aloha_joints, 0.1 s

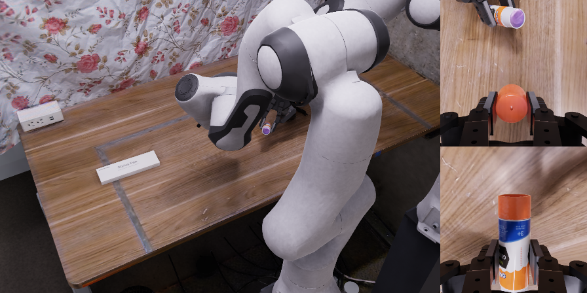R joints 8 24 10 -121 43 133 -19, 502 15 88, -19 52 -83, -70 -67 -26, 25. L joints 7 -2 -9 -148 -62 143 95, 460 164 144, 19 -53 -83, -98 -6 -19, 25. Camera -398 695 1032, 64 -36 -68, -49 -87 -1
[0.125, -0.040, -0.155, -2.589, -1.078, 2.491, 1.656, 0.30, 0.136, 0.418, 0.178, -2.109, 0.751, 2.330, -0.326, 0.30]

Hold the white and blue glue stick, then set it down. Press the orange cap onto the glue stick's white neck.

[0.114, -0.055, -0.159, -2.590, -1.162, 2.464, 1.707, 0.00, 0.124, 0.429, 0.181, -2.094, 0.810, 2.285, -0.223, 0.00]
